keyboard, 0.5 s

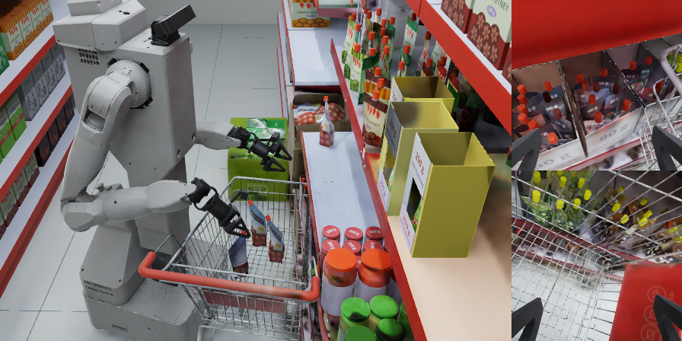R -36 1148 1325, 73 67 -16, 15 -38 -91, 90. L 122 1176 1767, 87 38 -33, -35 1 -93, 89. Camera 1116, 0 56 83, 100 0 0

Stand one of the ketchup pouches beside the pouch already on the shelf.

R> d1 r17 w24 k5 q22 j19 x1
